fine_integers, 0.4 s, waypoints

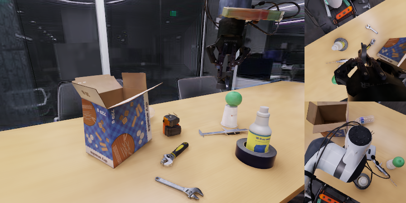R 467 8 320, -3 9 -100, 41 91 7, 25. Camera 65 438 400, 88 -37 -30, -39 -92 -2
46736,828,31979,-6470,-30213,-1332,2460

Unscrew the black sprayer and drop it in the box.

49653,5815,33904,-6965,-29936,-1086,0
